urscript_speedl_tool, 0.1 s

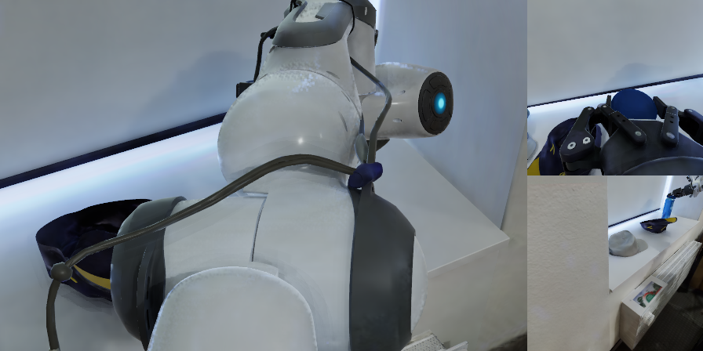R 0 698 1025, -56 43 71, 83 33 45, 78. Camera 919, 0 64 77, 100 0 0

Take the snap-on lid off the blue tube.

speedl(in_tool([0.050, -0.019, -0.030, -0.24, 0.00, -0.41]), a=5)
rq_move(147)
